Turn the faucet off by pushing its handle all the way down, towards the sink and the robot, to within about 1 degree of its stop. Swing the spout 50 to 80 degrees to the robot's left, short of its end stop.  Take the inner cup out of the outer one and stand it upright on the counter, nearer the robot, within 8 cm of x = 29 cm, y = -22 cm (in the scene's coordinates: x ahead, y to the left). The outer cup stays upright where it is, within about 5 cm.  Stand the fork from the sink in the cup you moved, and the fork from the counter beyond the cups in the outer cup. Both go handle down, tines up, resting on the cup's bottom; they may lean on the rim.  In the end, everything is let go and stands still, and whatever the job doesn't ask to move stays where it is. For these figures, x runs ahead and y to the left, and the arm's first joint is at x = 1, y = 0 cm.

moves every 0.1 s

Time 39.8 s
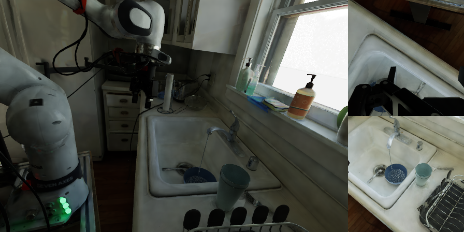C525 R475560386494597476433514573087e392472323

R514500506501502499460
R528500512503504497460
R541501518504506496460
R537500515502505497460
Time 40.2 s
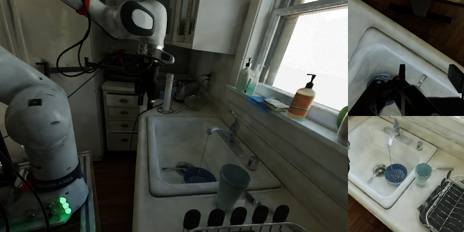C525 R480560389497598480434513574058e393471325

R541501516502506497460
R546500518502507496460
R552500520502507495461
R542499515501506497471
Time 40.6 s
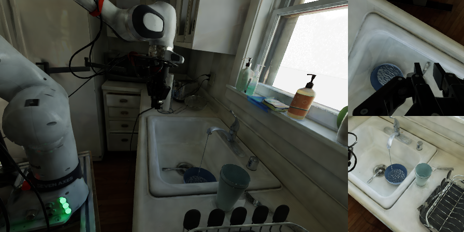C525 R490561393500599483439513578018e399468330

R543500516501506497481
R546500518502507496491
R552500520503507495500
R542500515502506496500
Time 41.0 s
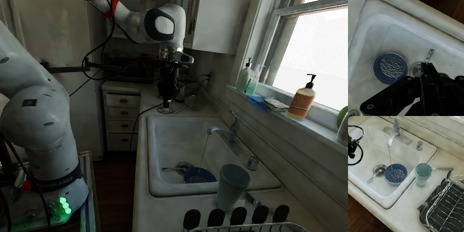C525 R501561398502599487443512581004e407466335

R544500515501506496500
R547500517502507496495
R552500520502507495514
R543500516502506496500
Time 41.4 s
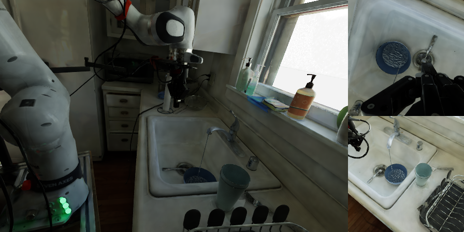C525 R512561402505599490448512584007e414465339

R545501516502506496500
R547501517502507496492
R552500519502507495486
R543500515502506496489
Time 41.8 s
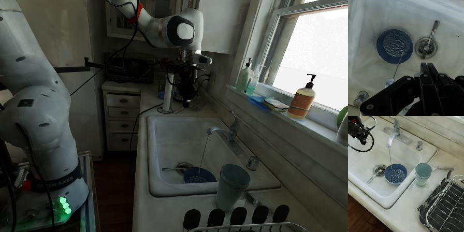C525 R522561407508599492453511587005e422464343

R545501517502506496500
R548501518502506495500
R553500520503507494500
R543500515502506495495
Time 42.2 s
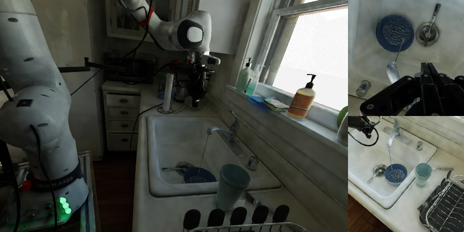C525 R532561411512599495457510590004e429465346

R545501516502506496514
R547501517502507495500
R553500520503507494500
R544501516502506496492
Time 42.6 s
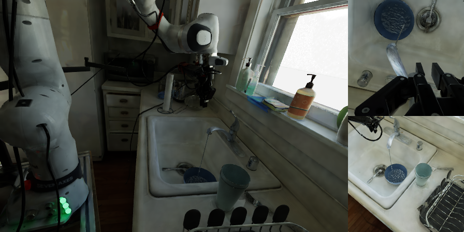C525 R544561415516599497462508592017e438466350

R545501516502506496486
R548501517503506495489
R554500520503507494500
R544500515502506495500
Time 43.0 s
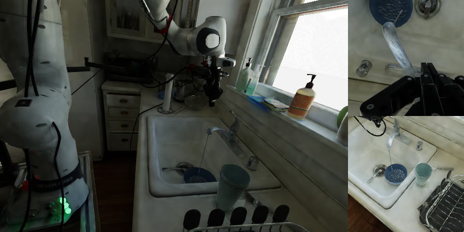C525 R554561420519598500467507594004e446469353

R546501516502506495500
R548501518503506495495
R553500520504507494514
R544500516503506495500
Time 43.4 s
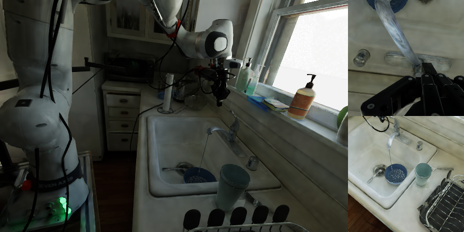C525 R565561424523597502472505596007e453472356

R546501517503506495500
R548500518503506494492
R551499520503507494486
R544500517502506495489
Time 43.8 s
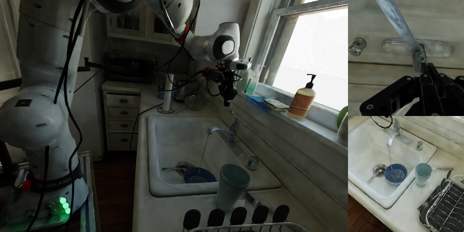C525 R576562428527596504477502597005e461476359

R541500516502505495500
R537500515501505495500
R533499514501505495500
R530499513501504496495
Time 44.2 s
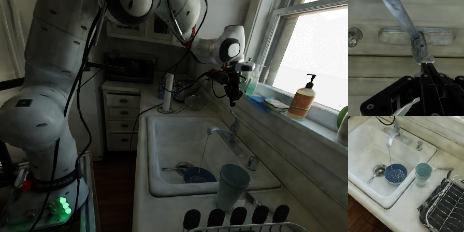C525 R584562431529596505481501598004e466480362

R526499511501503496514
R523499509500503496500
R521498507500503497500
R519498507500503497492
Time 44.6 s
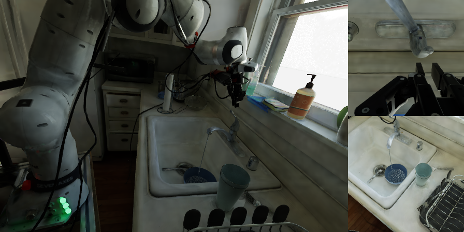C525 R588562433531595506483499598017e469483363

R519498507500503497486
R518498506500503497489
R515499505499502497500
R512499503499502497500
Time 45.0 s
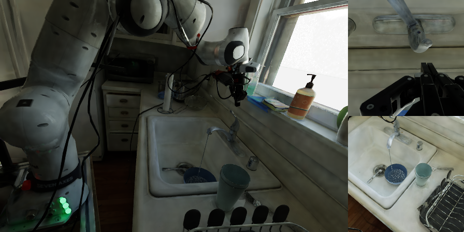C525 R591562434532595507484499599004e471485364

R509499502499502498500
R508498502499502498495
R508498501499502498514
R507498501
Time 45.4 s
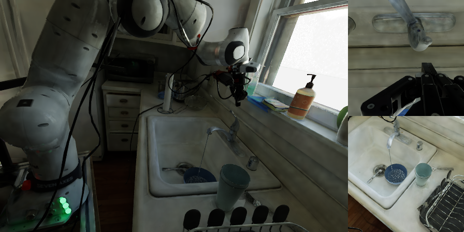C525 R592562435532594506484499599007e472485365

R506499501
R504500501499501499492
R502500500499500500486
R501500499500500500489
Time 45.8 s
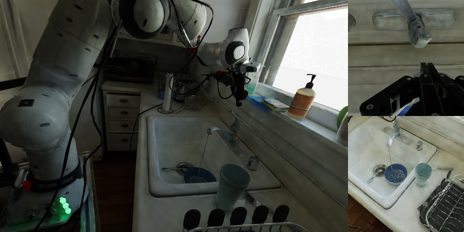C525 R593562435534594505485500599005e472486366

hold
R499499498
R498499499
R498499499
R498499499
R498499499
R498499499
R498499499
R497511500
R496522501
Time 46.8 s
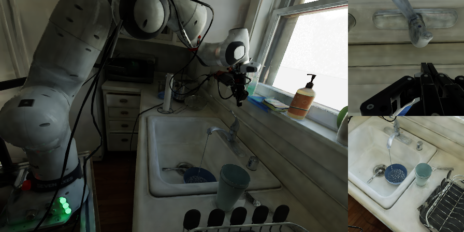C525 R593563435534594505485500599004e472486366

R494528501
R493530502
R491526502
R489521501
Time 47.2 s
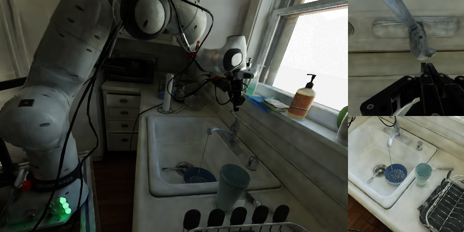C525 R591570435532595505485500599004e473487366

R491513501
R490510500
R488508499
R486508497
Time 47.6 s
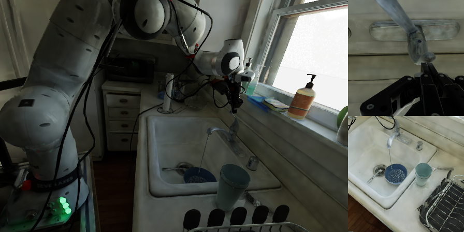C525 R590573435532594505485500599004e472486366

R487507497
R487507497
R487507497
R486508497
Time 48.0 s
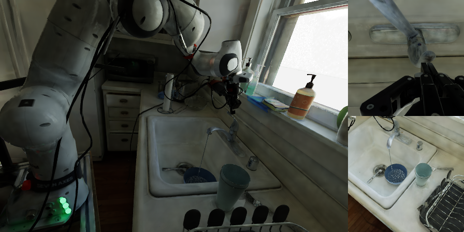C525 R588574435532594505485500599004e471485365

R486509497
R488507497
R491505498
R491505498
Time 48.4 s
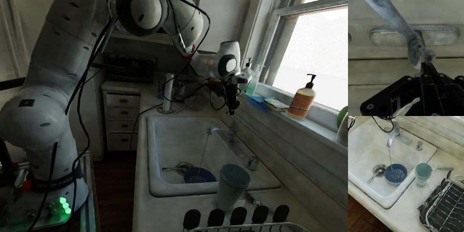C525 R587575435533594506485499599004e471485365

R491505498
R491505498
R491505498
R491505498
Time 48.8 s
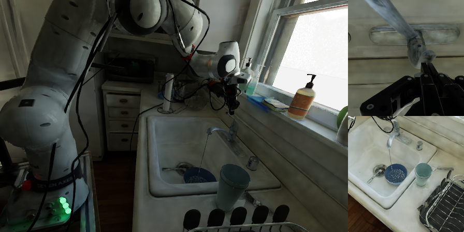C525 R587575435534594506485499599004e470484365

R491505498
R492505498
R492506498
R493507498
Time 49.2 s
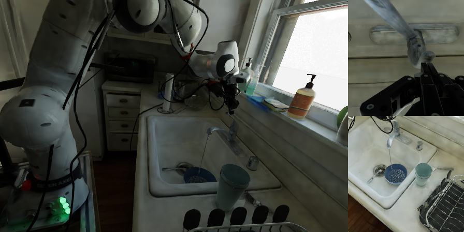C525 R587574435535593506485499599004e469483365

R494507498
R494507498
R494508498
R500500490498499504495
R505492481498499506514
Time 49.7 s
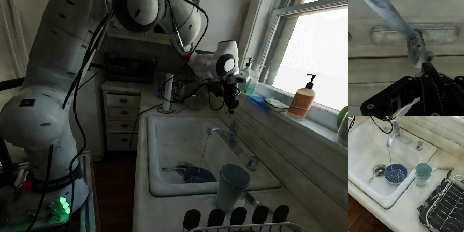C525 R586574434535593506485499599003e469483364

R502496467497498508496
R500501455498498509500
R498506451499497508488
R496513455500496507500
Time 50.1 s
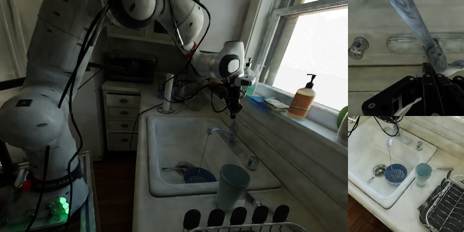C525 R585577422528596502486502599000e468482361

R494517461501496506500
R494518467502496505500
R493522474503496503500
R493525479503496502500
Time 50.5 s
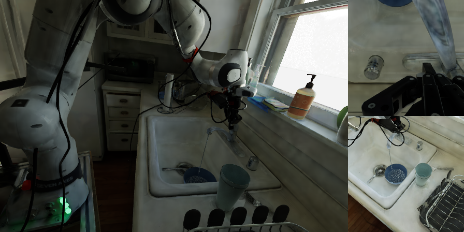C525 R580586410521598500485503599000e468480358

R495522485503496502500
R488512500504496501500
R482502514504497499500
R478493528504497498500
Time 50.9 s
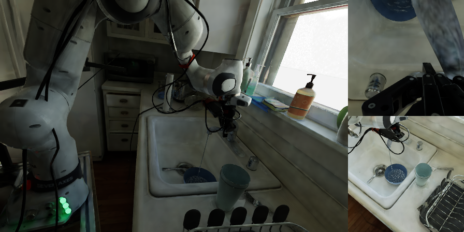C525 R575594407518598500483503598000e467480357

R475488538504498498500
R483486534504499498500
R487487537504499498500
R491488539504500497500
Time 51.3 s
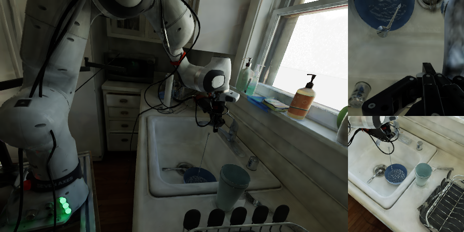C525 R564594417518598501481502598000e463477359

R498489533503500497500
R500489539503500497500
R502489544502500497500
R507489538502500497500
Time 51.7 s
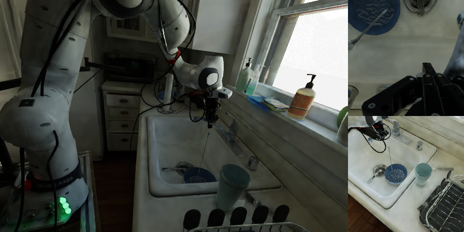C525 R559593426518598502481501598000e462477361

R511490542502500497500
R515492542
R519493542
R520494535
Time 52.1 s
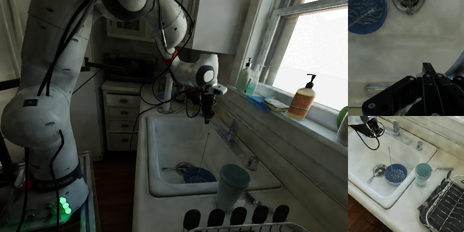C525 R557592435520598503481501598000e462478364

R522495532
R523495529
R523494527
R523494526
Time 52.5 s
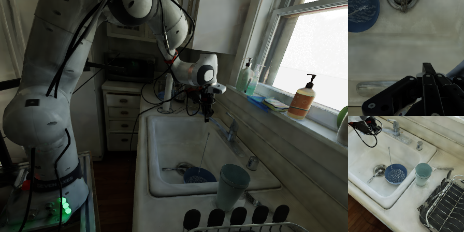C525 R558593440520598503481501598000e463480366

R522494525
R521494524
R521494523
R521493523
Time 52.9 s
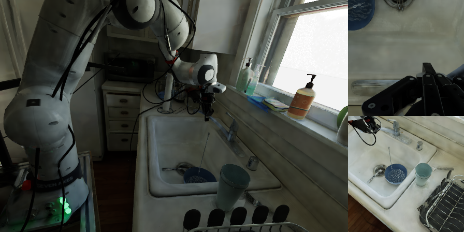C525 R559593443520598503481501598000e465482368

R520493521
R520493518
R519494515
R518494513
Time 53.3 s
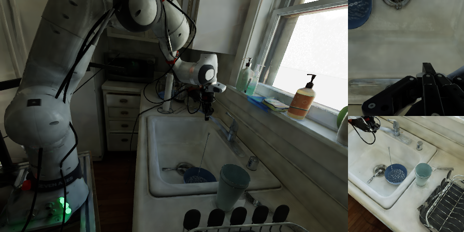C525 R560593445520598503481501598000e466483369

R518494512
R518493512
R517492512
R516490511
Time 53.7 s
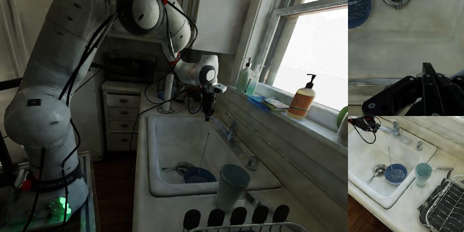C525 R561594447519598502481501598000e467484370

R514489509
R510489506
R506492502
R502495500
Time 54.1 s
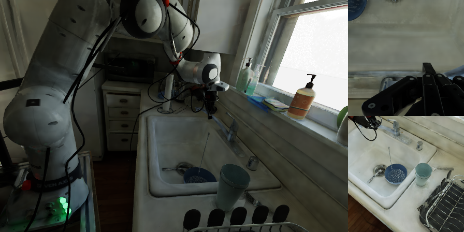C525 R565591449520598504482500598000e468486371

R499498499
R497500499
R497500499
R497500499
R497500498
R497500498
R498500498
R498500498
R498500498
R498500498
R499499498
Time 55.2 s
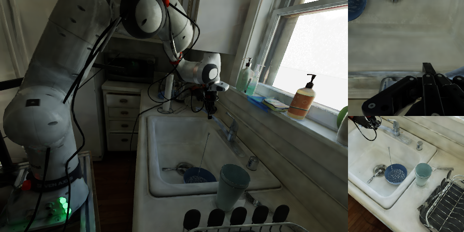C525 R564591449520598504482500598000e468486370

R499499499
R499498499
R500498499
hold
hold
